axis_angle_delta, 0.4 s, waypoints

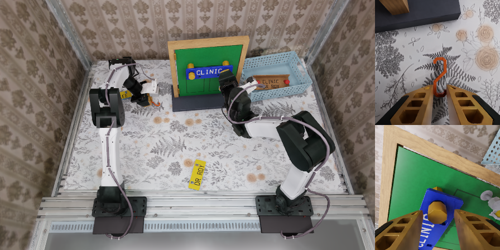R 452 -113 223, 100 6 -2, 1 -39 -92, 41. L 471 228 28, -7 -45 -89, -100 9 3, 17. Camera -181 22 950, 49 3 -87, 0 -100 -3

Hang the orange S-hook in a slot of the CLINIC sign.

right position: -5.0 0.9 0.3; rotation: -0.60 0.25 0.76 8.7; gripper: 4.1
left position: -4.1 -4.5 2.9; rotation: 0.29 -0.46 -0.84 16.4; gripper: 0.0
